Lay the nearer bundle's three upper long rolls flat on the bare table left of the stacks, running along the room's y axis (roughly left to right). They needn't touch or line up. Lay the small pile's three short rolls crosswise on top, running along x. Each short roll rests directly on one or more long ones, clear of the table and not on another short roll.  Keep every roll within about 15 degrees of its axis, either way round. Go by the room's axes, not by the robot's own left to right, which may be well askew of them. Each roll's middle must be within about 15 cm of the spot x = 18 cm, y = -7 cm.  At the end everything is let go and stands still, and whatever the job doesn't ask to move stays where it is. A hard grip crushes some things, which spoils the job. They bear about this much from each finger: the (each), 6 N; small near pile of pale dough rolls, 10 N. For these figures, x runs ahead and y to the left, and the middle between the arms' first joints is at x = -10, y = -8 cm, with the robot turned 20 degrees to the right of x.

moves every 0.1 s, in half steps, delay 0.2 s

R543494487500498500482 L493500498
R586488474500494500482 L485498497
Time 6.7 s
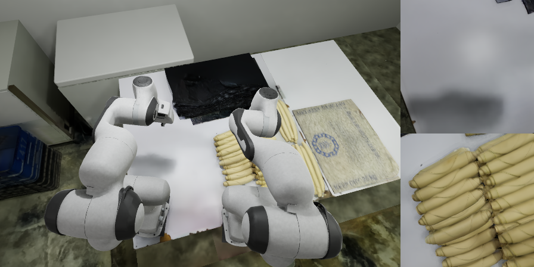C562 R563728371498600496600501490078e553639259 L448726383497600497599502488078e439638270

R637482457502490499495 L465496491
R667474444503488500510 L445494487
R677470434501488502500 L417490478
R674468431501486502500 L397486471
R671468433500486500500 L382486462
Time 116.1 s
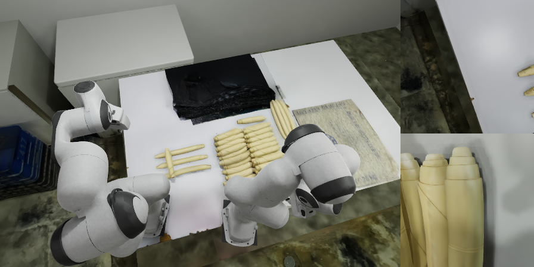C562 R615787316468586538516545412046e582638304 L402721371497600497599502488078e442642263

R481558502497494502500
R487554500496494501500
R493550501497494500500
R498542501
R500538500
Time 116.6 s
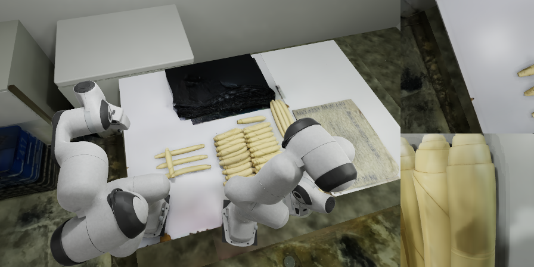C562 R611792317467587538516545412046e584640311 L402721371497600497599502488078e442642263

R503530498
R503526498
R505522496
R503520498
R503520498501496502491
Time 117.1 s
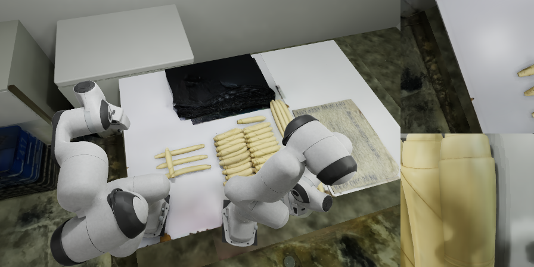C562 R611794318467587537517544412046e586642315 L402721371497600497599502488078e442642263

R503520498501496502491
R502520496
R502518493
R501512494
R502506496
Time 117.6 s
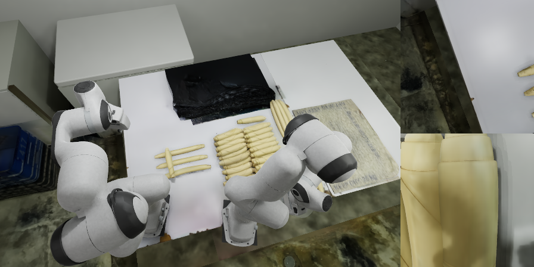C562 R611796318466587537518544412037e588643317 L402721371497600497599502488078e442642263

hold
R500498500
R500500500
R500502500
R500504500
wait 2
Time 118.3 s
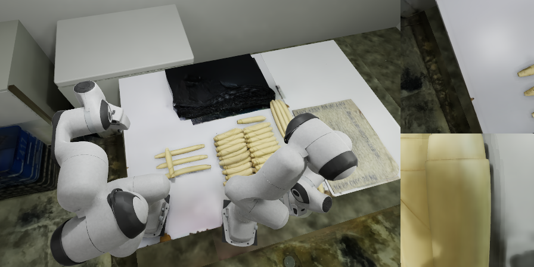C562 R611797318465586537518545412037e590645318 L402721371497600497599502488078e442642263

hold
hold
R499502498499500498495
R499502498499500498495
R500502497
R501502494
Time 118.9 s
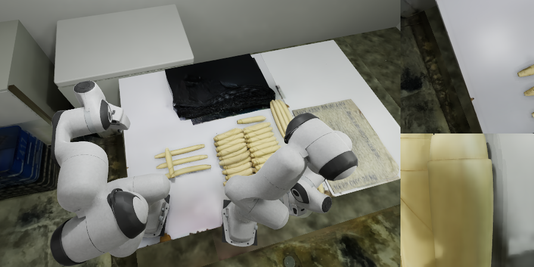C562 R611797318465586538518546413030e590645318 L402721371497600497599502488078e442642263

R501502494
R501502494
R501502494
R501502494
R501502494
R501502494
R501502494
R501502494
R501502494
R501502494
R501502494
R501502494
R501502494
R501502494
R501502494
R501502494497500500505
R501502494497500500505
R499502496
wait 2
